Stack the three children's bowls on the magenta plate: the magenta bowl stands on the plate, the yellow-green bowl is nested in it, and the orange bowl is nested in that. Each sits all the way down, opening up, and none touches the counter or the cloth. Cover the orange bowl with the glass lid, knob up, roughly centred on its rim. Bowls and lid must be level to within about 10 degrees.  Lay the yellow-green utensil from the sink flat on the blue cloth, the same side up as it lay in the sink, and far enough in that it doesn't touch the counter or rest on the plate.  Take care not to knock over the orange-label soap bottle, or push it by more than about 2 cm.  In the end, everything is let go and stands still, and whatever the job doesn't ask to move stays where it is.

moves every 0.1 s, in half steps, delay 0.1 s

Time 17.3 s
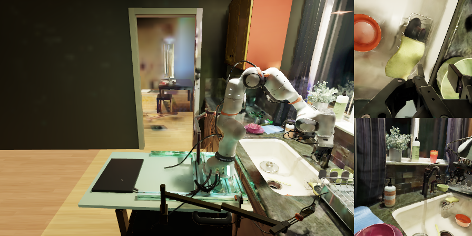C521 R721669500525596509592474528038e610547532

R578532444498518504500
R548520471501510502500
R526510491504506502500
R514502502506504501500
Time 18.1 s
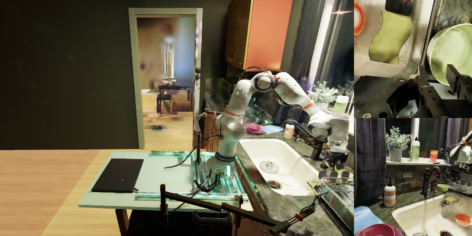C521 R733673490524597503595476518034e626553536

R504504502
R501504502
hold
hold
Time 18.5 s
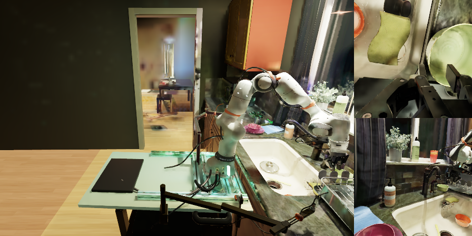C521 R733674491523597504596476518034e627554536

hold
R502518503
R505538507
R508550504
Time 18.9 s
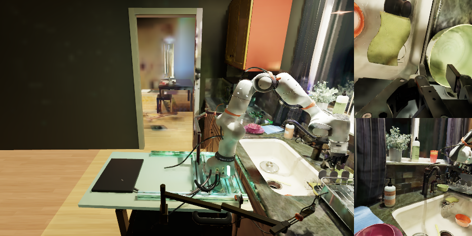C521 R733675491523597505595476518034e627554536

R510556500
R515552494
R517546493
R515528490
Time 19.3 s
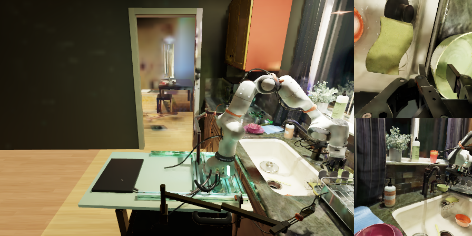C521 R734683493522597506596477518034e632557536

R510514490
R509504491
R507498493
R507498493497500495465
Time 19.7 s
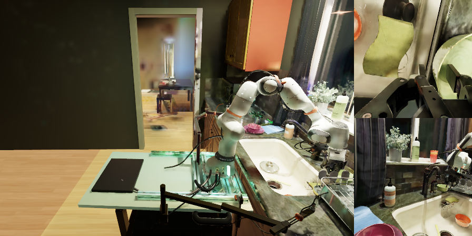C521 R734686492522597506596477518034e634559537

R505498494497500495465
R504500495498500497468
R500502497499500498477
R499502498500500500487
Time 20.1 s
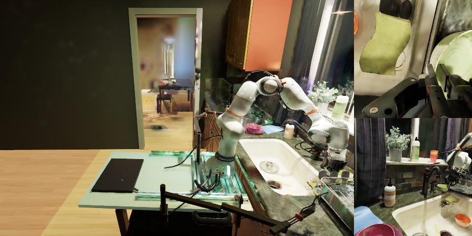C521 R736685492524597505595476519008e634559537

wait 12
R493470500
R490438500
R470406509498496501496
R449380522500492503496
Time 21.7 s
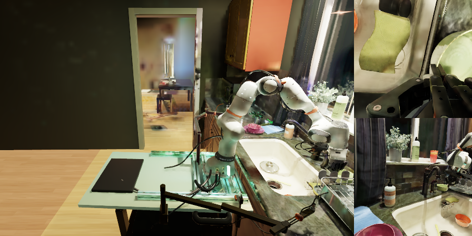C521 R736683491524597504595476519003e632558536

R403392557501478504496
R361416587503466505496
R326444607503458505496
R310460619503454505496
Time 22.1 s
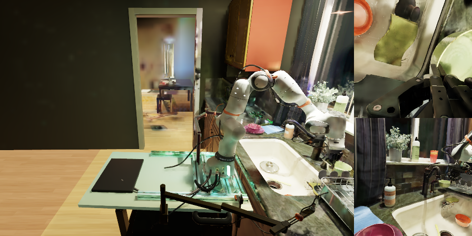C521 R726671495522598504592478532003e618550534

R305464623502452503496
R309464625504452502496
R320462629503452500496
R328462628503452500496
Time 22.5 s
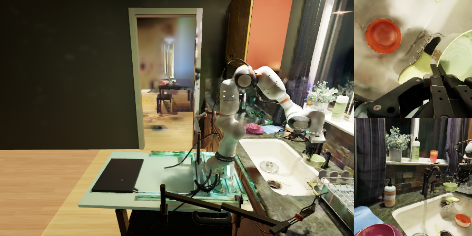C521 R701668511516598509582482555003e592544528

R347462630502452499496
R362464631502452499496
R384468637500450500496
R402470642500448500496
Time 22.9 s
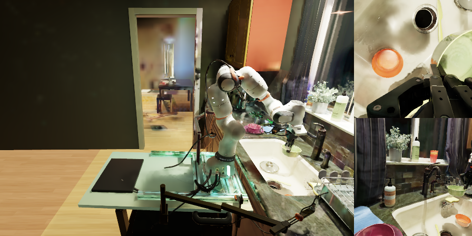C521 R681665531511598513566483573003e569546524

R426474654500448500496
R443476661502448499496
R464478673503450500496
R479480680504450502496
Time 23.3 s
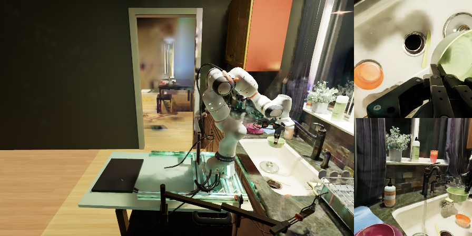C521 R671662554508599515544483588003e560549520

R494482684505452504496
R511484687505454504496
R528490687504458502496
R539496688502460503496
